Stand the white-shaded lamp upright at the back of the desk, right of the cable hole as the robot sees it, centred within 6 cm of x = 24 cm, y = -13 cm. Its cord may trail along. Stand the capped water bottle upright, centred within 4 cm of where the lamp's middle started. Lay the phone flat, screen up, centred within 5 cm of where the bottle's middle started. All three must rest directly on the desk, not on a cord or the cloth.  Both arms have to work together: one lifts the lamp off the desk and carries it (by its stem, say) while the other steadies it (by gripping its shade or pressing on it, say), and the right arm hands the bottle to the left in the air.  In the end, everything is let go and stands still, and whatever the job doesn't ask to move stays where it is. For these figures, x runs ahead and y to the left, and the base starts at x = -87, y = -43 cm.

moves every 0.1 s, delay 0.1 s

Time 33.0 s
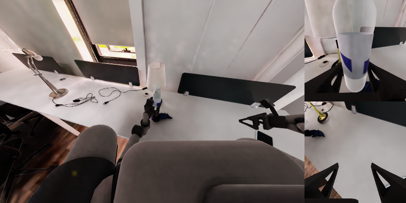C546 R639611316469576557595519526088e606583220 L508617362552500585585500448059e459608237

R560522480489530496500 L442515520499488500490
R559522480489530496500e503505522 L443514520499488500490
R559520482489530496500e504505528 L442510522500488500490
R559519483490531496500 L442508523501488500490
R559519481490531496500 L442509523500488500490
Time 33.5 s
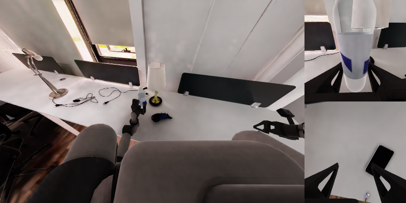C546 R669622307503588548595512472088e607584229 L479624372533501594594499467059e458609240

R553521482491528497500 L448511521500489500490
R547522485492525497500 L453512519501490500490
R532527490494517498500 L467516514501493500490
R520530495497511499500 L478518510500496500490
R509529497499505500500 L491518505
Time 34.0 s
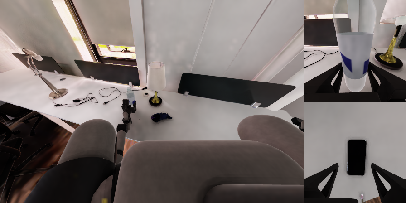C546 R691634299524592530576502435088e609583247 L457632380517501599599499483059e459608249

R502529496499503500500 L495515503
R500516498 L497510502
R500507498 L497507502
R501501498 L497505501
R502500497 L497504501
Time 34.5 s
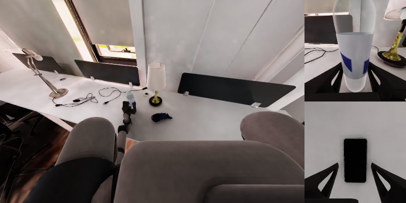C546 R692643299524592529574502432088e607585251 L456637381516499599599499484059e460608252

R502501496 L497504500
R502501497 L497504500
R502501497 L497504499
L497504499
L498504499
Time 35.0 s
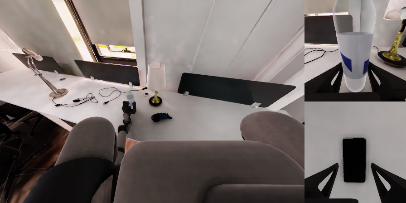C546 R692643298525593529573502432088e607585251 L456637381517499599599499483059e460608253

L498504499
L499503499
L499503499
L499503499
L499502499
L499502499
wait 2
R499507502 L500500500500500500532
R498514503 L500500500500500500532
R497518503 L500500500500500500528
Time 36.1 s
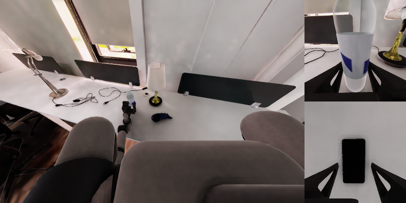C546 R693644299525592528574500432088e607585252 L455637381516499599599499484070e460608253

R496519502 L501499501500500500509
R497516501 L502499500
R498513501 L501499500
R499510501 L501498494
R499508500 L500498488
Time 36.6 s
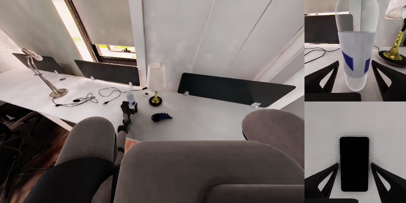C546 R692651299525593528573501432088e606585255 L455637381516500599599499484088e460608251

R499505500 L497497471
R499502501 L493500457
R498501501 L490496449
R498501501 L491493448
R498502500 L493482455
